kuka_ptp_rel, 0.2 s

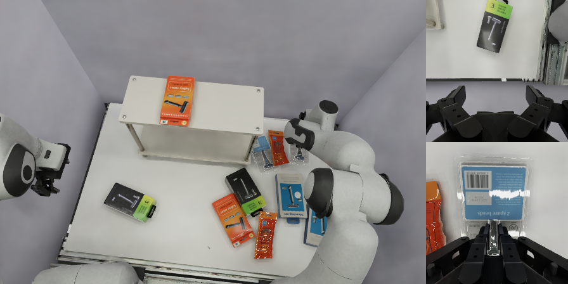R joints -9 41 0 -103 0 143 -52, 645 -398 26, 0 0 -100, -2 -100 0, 11. L joints 9 -45 15 -148 11 104 62, 289 458 366, 0 0 -100, -100 -1 0, 85. Camera 69 -17 1177, 43 2 -90, 10 -100 2

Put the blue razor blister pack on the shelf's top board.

R: PTP_REL {A1 -0.02, A2 -2.19, A3 0.01, A4 -0.50, A5 0.02, A6 -1.61, A7 -0.02}
R: GRIP(0.0)
